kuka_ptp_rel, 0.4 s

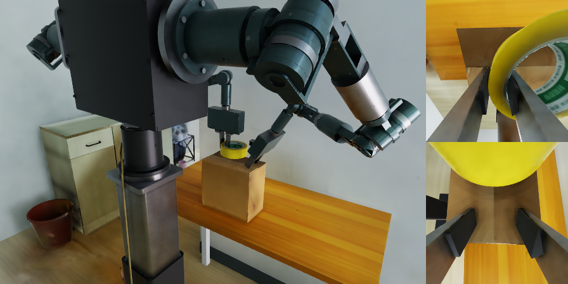R joints -44 73 31 -74 69 70 -51, 510 -60 236, -2 50 -86, 100 3 0, 50. L joints -127 -100 152 -78 -29 104 -67, 507 71 274, 0 1 -100, 2 -100 -1, 18. Torso joints 257. Base. Camera -368 -564 685, 73 59 -34, 62 -78 0

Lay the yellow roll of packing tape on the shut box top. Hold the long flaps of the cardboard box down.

R: GRIP(50.5)
L: PTP_REL {A1 0.33, A2 0.00, A3 0.27, A4 0.43, A5 0.11, A6 -0.79, A7 0.00}
L: GRIP(0.0)
